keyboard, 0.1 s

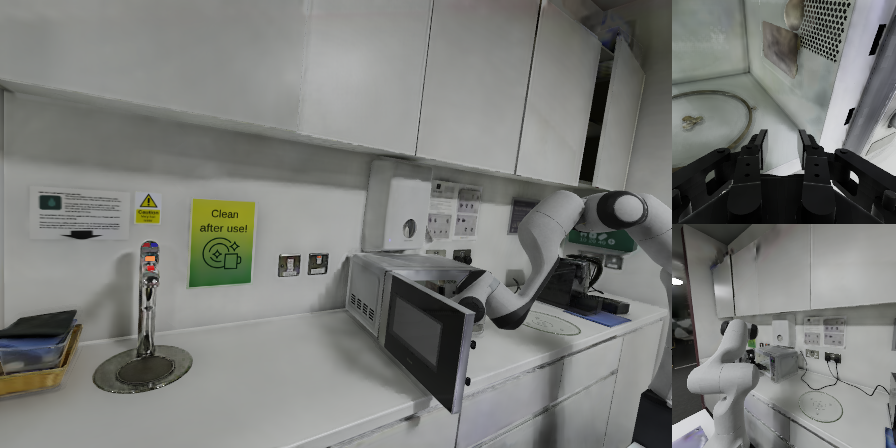R 419 398 1125, 12 39 91, 99 -4 -12, 29. Camera 489, 1 10 100, 100 -10 0

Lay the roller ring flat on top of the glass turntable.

> a2 w3
